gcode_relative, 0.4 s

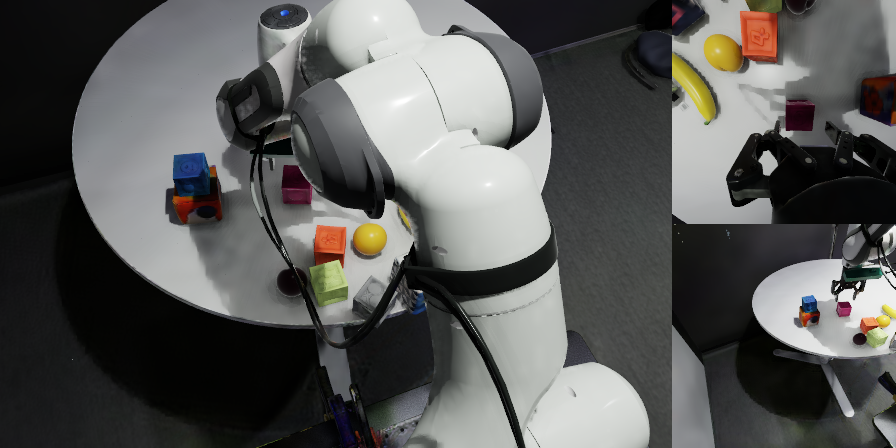R 635 26 78, -1 0 -100, 39 92 0, 80. Camera -75 213 1025, 50 -19 -84, -35 -94 0

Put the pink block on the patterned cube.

G91 G1 X2.2 Y0.9 Z-33.7 A0.0 B0.0 C0.0 S79.8
